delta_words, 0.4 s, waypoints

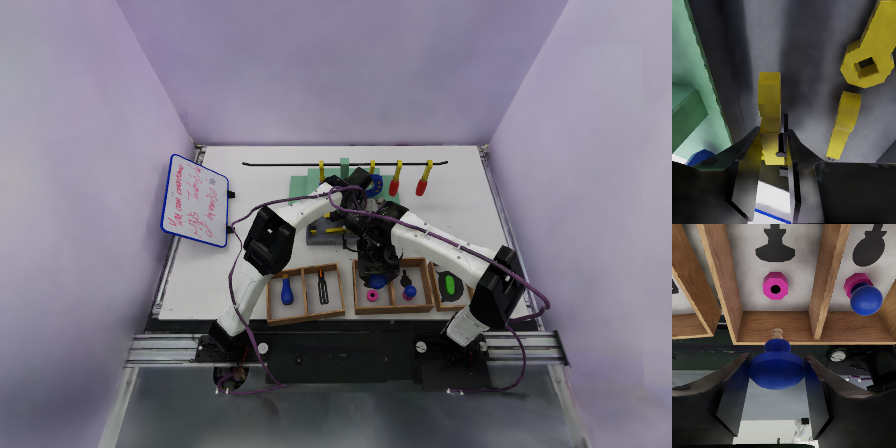R 102 813 316, 3 100 2, 100 -3 4, 46. L -10 907 585, 5 94 33, 3 33 -94, 21. Camera 950, -1 86 52, 100 1 0

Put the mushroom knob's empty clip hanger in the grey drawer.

R close 46 L left 10 down 10 near 10 tipnear 1 cw 1 tipleft 4 open 12
